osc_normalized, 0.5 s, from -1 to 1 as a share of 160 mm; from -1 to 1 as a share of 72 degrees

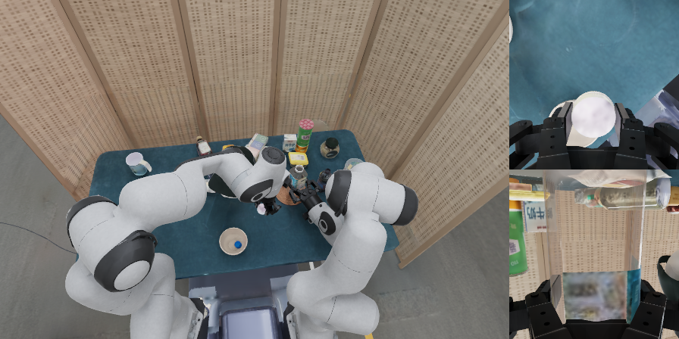R 540 -219 133, 88 47 -1, -47 88 0, 61. L 341 -60 254, 0 6 -100, -65 -76 -5, 37. Camera -159 -26 1237, 57 0 -82, 1 -100 1

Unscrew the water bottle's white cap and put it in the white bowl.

[0.005, -0.003, -0.119, 0.000, -0.002, -0.001, 0.51, -0.119, 0.326, -0.126, 0.001, 0.001, -0.289, 0.99]
